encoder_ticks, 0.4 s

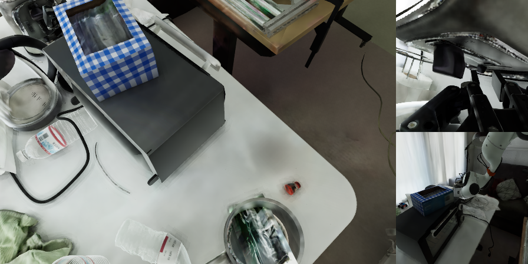R joints 9 27 -13 -121 -129 153 35, 658 -87 84, 69 -43 -58, -69 -17 -70, 24. Camera 685 651 610, -26 -36 -89, -79 62 -2
2147,2351,1902,676,575,3794,2447,24

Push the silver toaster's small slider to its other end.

2131,2411,1908,738,575,3808,2461,24
